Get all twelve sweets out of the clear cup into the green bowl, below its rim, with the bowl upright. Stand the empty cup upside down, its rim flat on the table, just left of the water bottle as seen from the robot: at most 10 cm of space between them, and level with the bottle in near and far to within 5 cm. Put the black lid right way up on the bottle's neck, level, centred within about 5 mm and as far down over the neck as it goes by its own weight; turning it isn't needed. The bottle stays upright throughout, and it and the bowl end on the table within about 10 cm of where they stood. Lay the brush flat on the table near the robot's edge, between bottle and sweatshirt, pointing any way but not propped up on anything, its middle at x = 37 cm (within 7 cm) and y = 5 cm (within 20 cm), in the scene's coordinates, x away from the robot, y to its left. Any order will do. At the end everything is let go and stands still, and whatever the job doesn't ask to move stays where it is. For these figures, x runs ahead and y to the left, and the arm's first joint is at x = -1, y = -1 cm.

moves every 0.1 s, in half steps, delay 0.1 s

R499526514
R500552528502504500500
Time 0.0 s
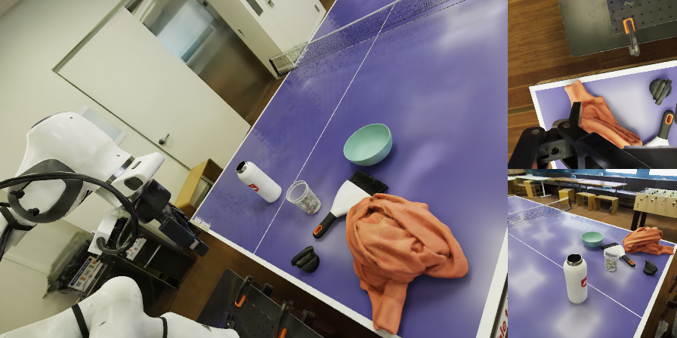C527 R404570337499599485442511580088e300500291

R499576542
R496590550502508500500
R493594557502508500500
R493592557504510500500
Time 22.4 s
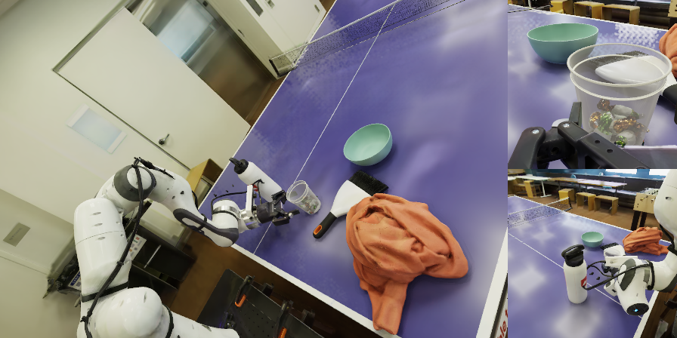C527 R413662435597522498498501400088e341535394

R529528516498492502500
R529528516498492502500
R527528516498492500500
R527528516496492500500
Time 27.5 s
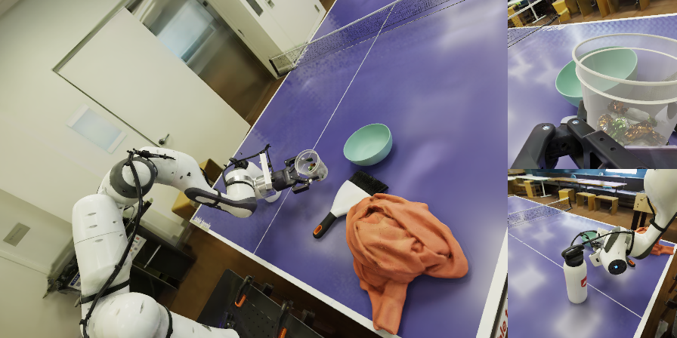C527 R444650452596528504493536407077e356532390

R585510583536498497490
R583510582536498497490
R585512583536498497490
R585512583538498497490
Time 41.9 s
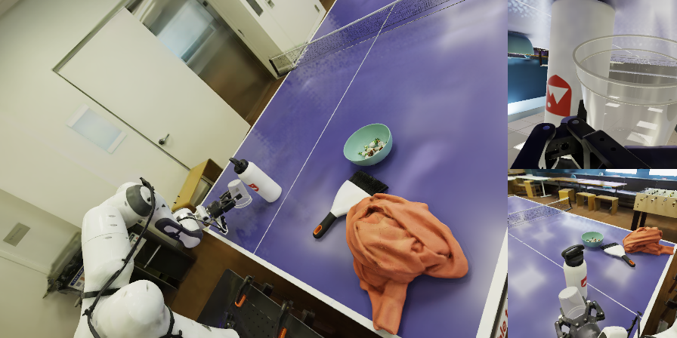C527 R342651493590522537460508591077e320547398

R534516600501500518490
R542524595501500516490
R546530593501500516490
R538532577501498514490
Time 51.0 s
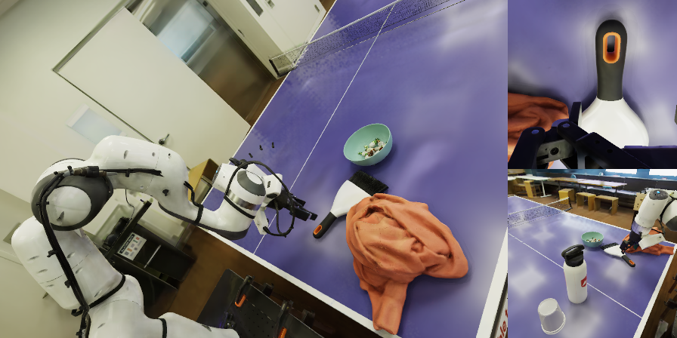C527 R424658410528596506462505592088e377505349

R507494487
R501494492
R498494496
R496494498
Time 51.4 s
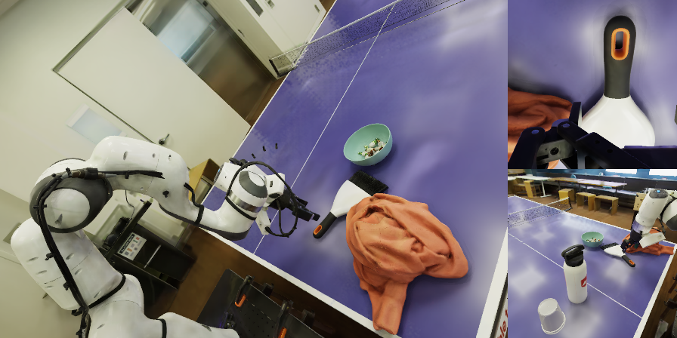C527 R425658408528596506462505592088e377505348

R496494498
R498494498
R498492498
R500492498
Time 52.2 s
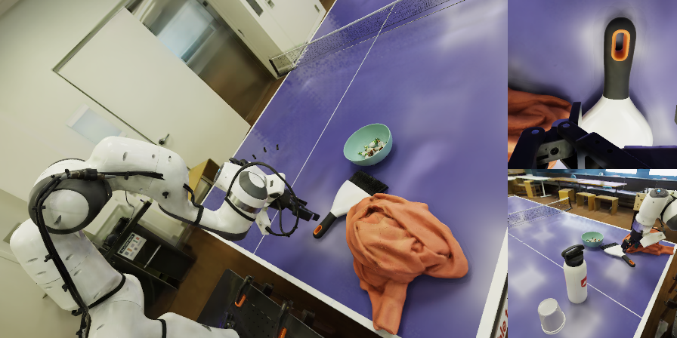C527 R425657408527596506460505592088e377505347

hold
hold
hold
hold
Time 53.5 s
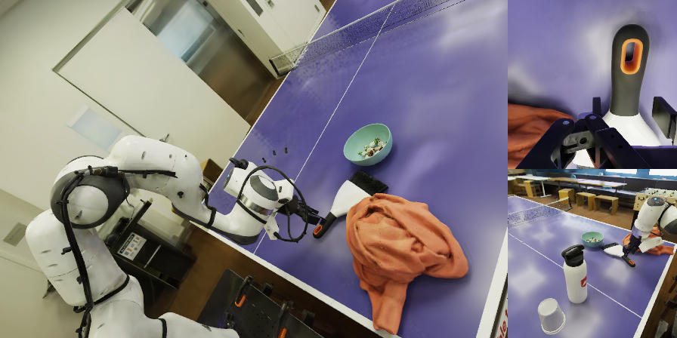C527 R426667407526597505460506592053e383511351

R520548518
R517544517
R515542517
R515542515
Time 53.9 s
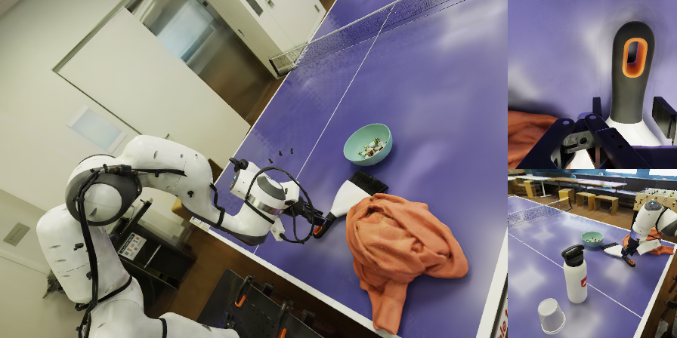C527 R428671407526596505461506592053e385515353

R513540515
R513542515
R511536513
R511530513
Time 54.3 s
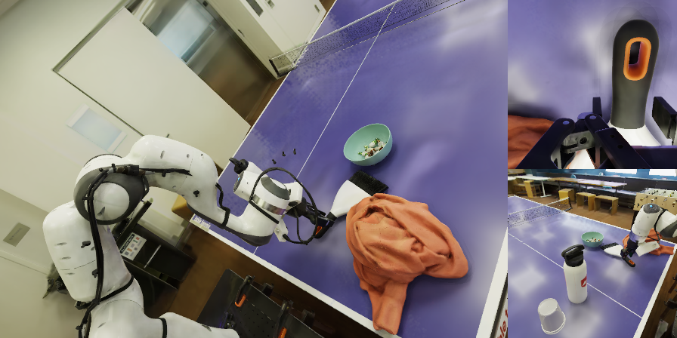C527 R429674408526596505461506592053e387517355

R509526511
R509522511
R507522509
R507520509
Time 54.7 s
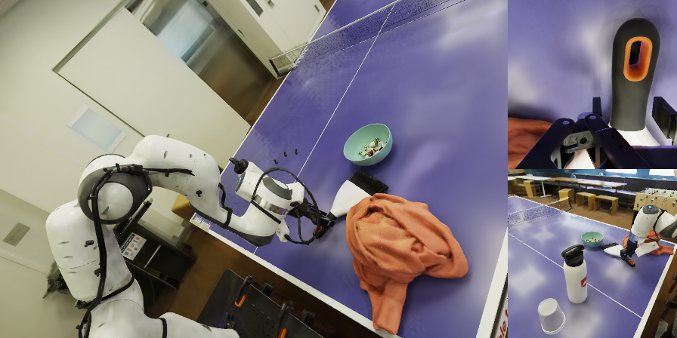C527 R429675408526596505460506592053e387518356

R505520508
R503516508
R502508504
hold
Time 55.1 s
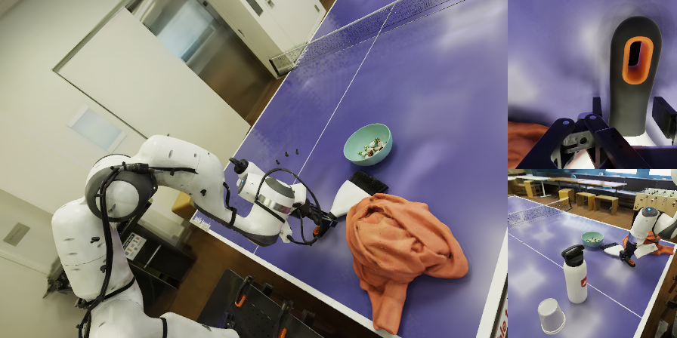C527 R430677409526596506460505592053e388520357

hold
R500494498
R500496498
R498496498
R498496498
R498496498
R498496498
R498496498
R498496498
R498496498
R498496498
R498496498
R498496498
R498496498
R498496496
R498498496
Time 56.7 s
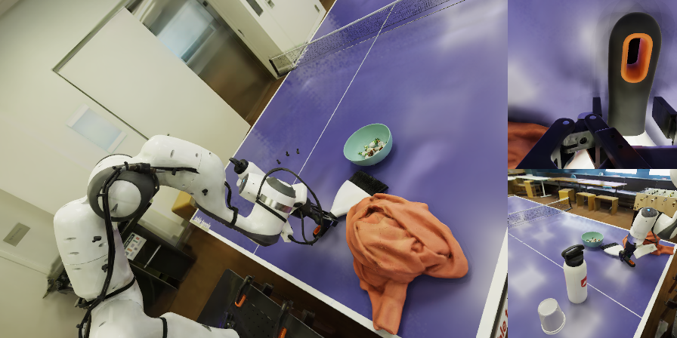C527 R430677410527596506461505592053e388521357

hold
hold
hold
hold
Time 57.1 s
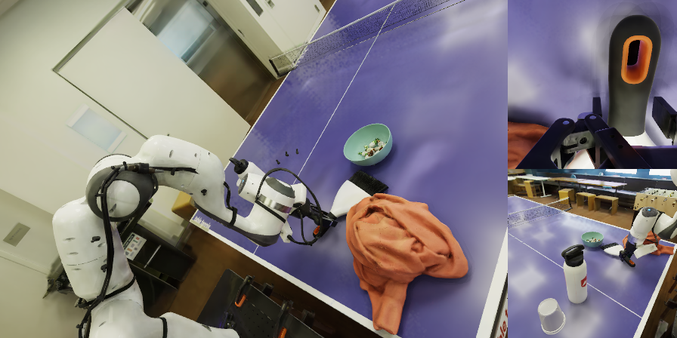C527 R430677409526596506461505592053e388520357

hold
R502500500500500500460
R502500500500500500460
R502500500500500500460
R502500500500500500460
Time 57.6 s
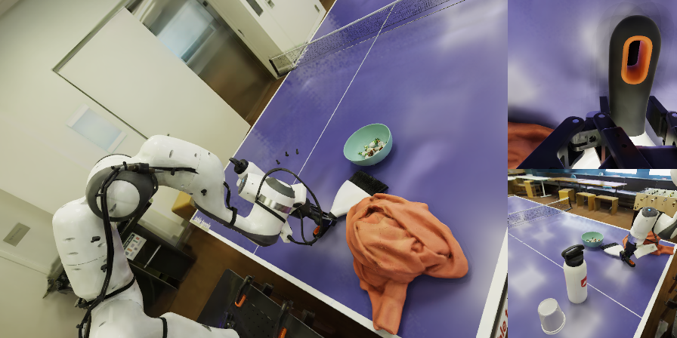C527 R430677409526596506461505592038e388520357

R502500500500500500463
R502498500500500500463
R502498500500500500463
hold
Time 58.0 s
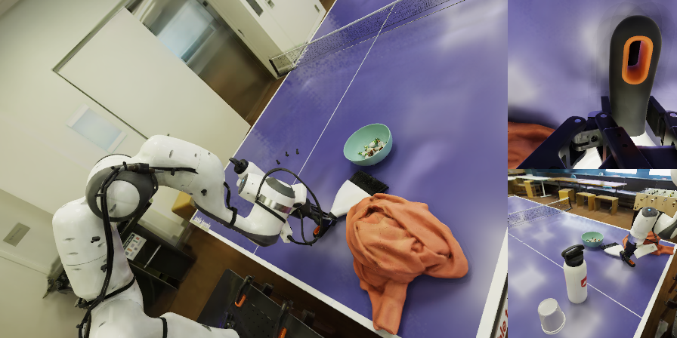C527 R430677409526596506461505592038e388520357

R480462506
R463424511498500500490
R435430509496504500490
R418446503494506498490
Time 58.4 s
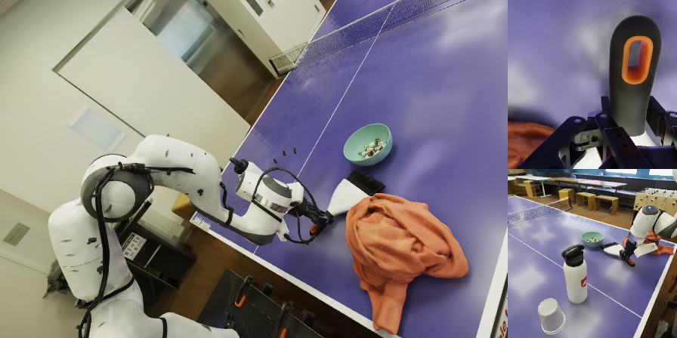C527 R426672412525596507462503592038e385517356

R405470496492506499490
R401490494492512499490
R401498496492516499490
R407500497494518498490
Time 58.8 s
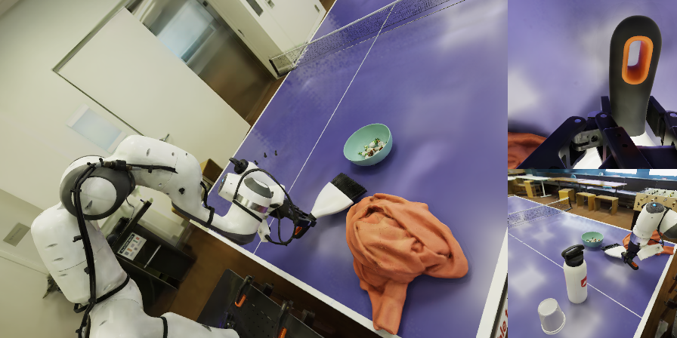C527 R411670411525597503464506593038e378511357

R409496495496522496490
R411494493498526496490
R413490491498528496490
R415488487500532494490
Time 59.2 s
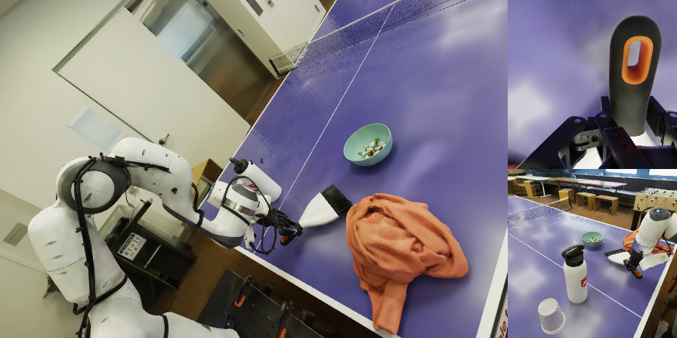C527 R396671411524597499474507596038e373509360

R414486481500536494490
R418482473502544494490
R425480468502548494490
R450480474502540494490
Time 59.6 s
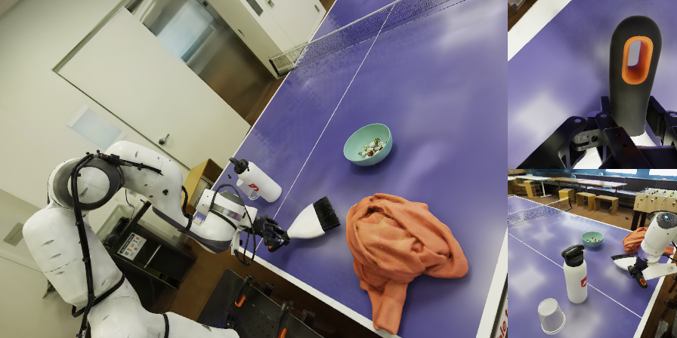C527 R383670407524597495492507599038e368507361

R462492477502534494490
R470502480504530494490
R479506486502524494490
R485514493502516494490
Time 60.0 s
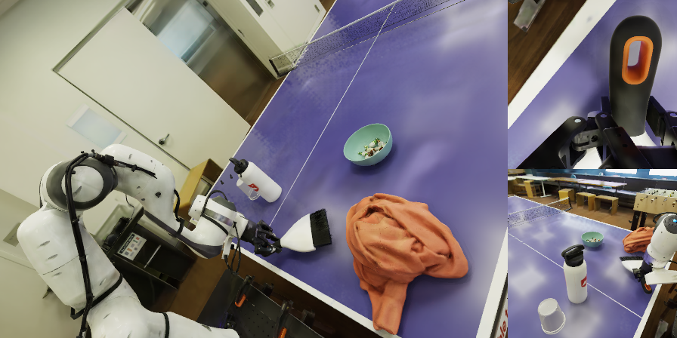C527 R376670403524597492508506599038e365505361

R492520501502510496490
R496524504502506496490
R498528506500506496490
R499530508
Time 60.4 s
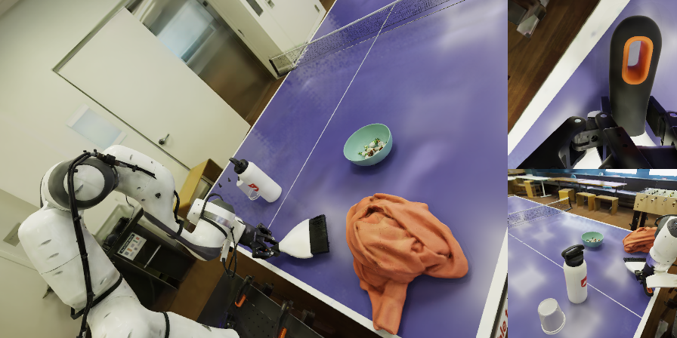C527 R375672401525596492512506599038e364506362

R499532512
R501532514
R503530516502502498490
R505526516
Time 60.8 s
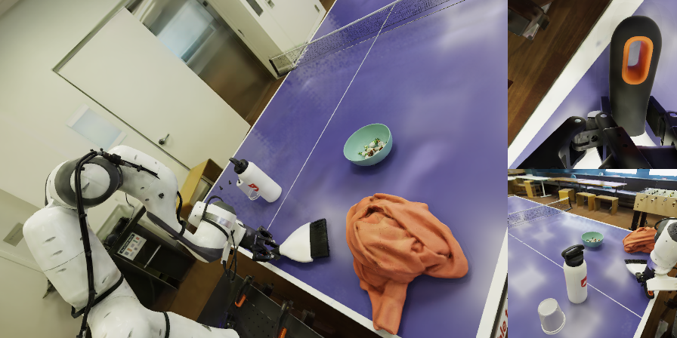C527 R373674401525596491513506599038e365507364

R507520517
R507516517
R508514519
R507514517
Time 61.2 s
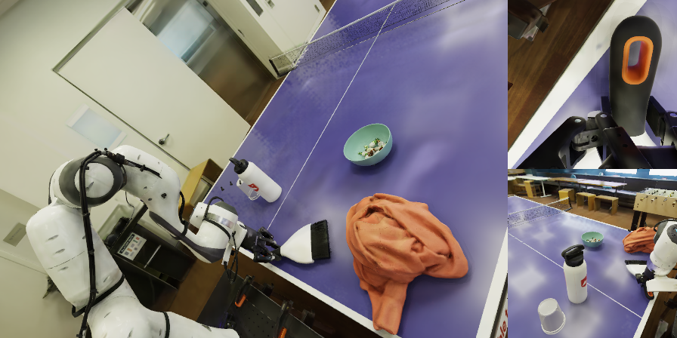C527 R374675401525596491514506599038e366509365

R503512516
R501510510
R500506506
hold
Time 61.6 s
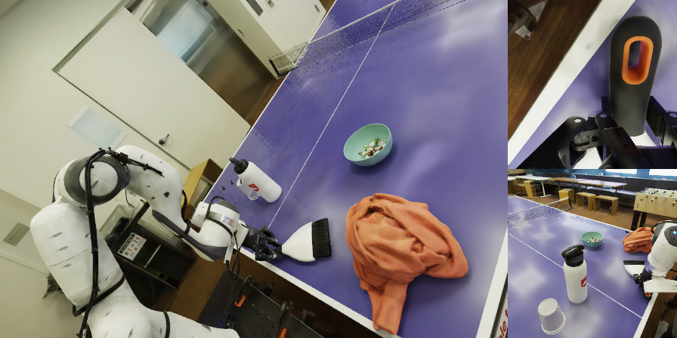C527 R374677403526596491514505599038e365510367

hold
hold
hold
R500500500500500500540
R500498500500500500540
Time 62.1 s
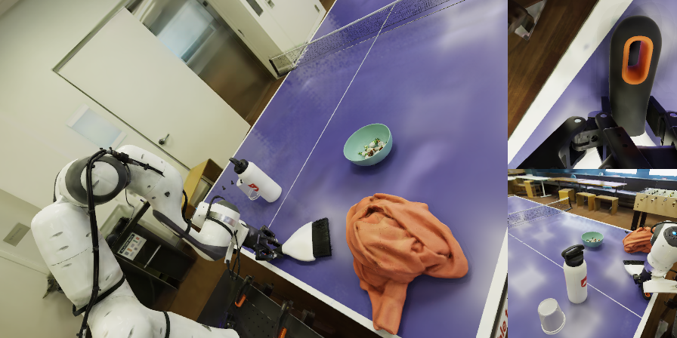C527 R374677403526596491514505599038e366510367

R500498500500500500540
R500498500500500500540
R494470498498500500533
R488440501498500500524
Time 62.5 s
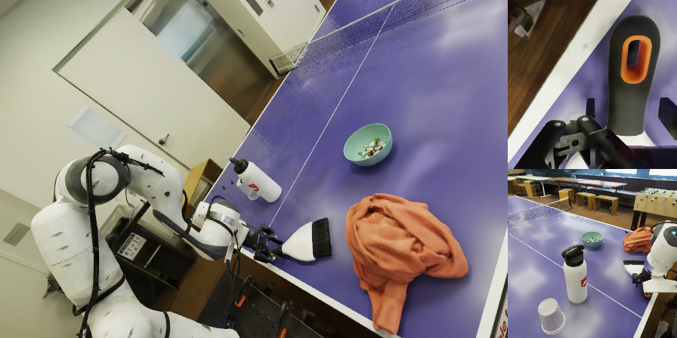C527 R374677403526596492514505599073e365509366

R486412501498500500515
R486388495500500500506
R493376483
R498372472
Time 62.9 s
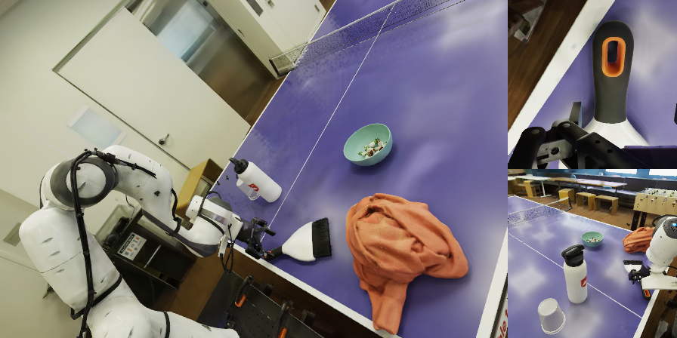C527 R372667407524597493515504599088e360503361

R501404468496498496500
R503436466496498496500
R501466466494498496500
R499484468494498500500
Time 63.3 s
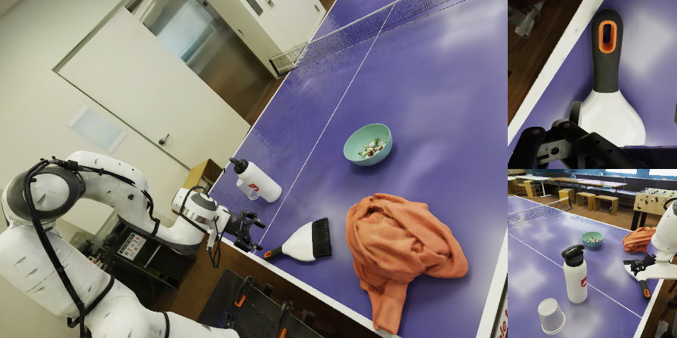C527 R372656407526596494514503599088e354496352

R498490474494500500500
R498490478
R501488484
R501488490
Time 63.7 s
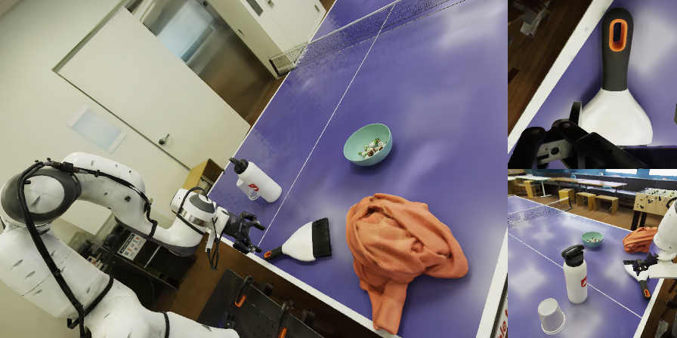C527 R372656404525596491515505599088e353495350

R502492496
R500496498
hold
hold
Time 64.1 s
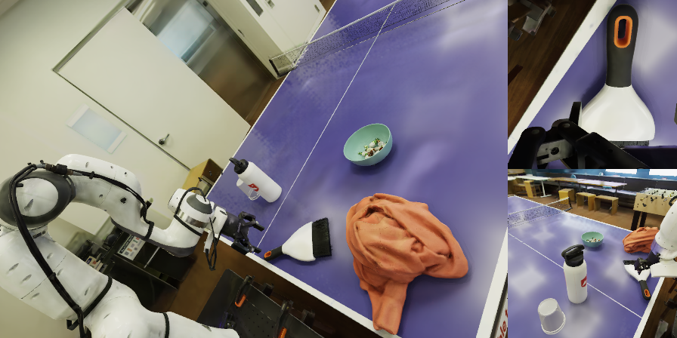C527 R372654403526596491514505599088e352494349

hold
R500502502
R500502502
R500502502
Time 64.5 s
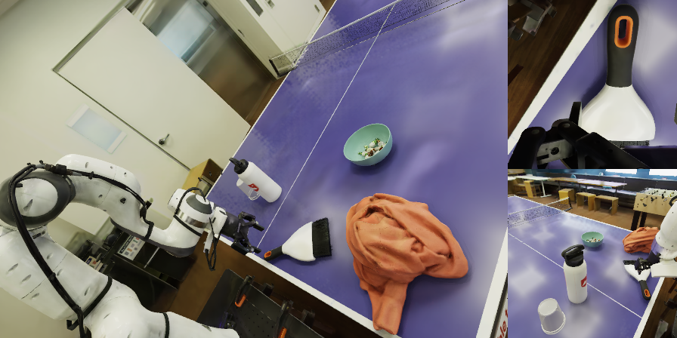C527 R372654403526596491514505599088e351494349

R500502502
R500502502
R500502502
R500502502
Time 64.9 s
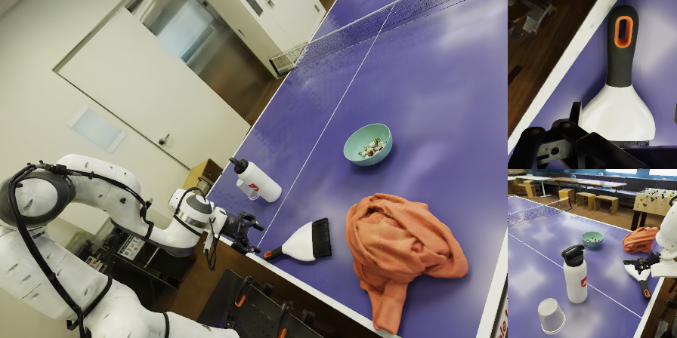C527 R372654403526596491514505599088e351494349

R500502502
R500502502
R500502502
R500502502
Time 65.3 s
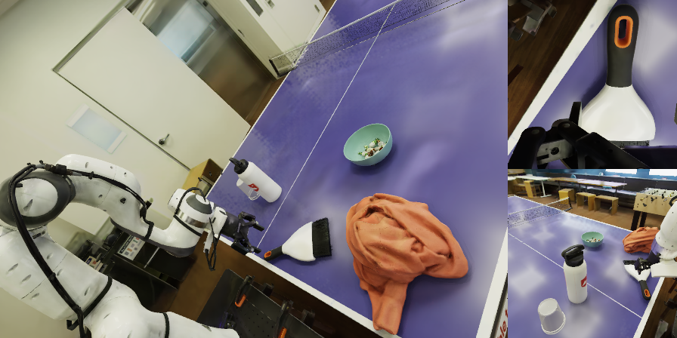C527 R372654403526596491514505599088e351494349

R500502502
done
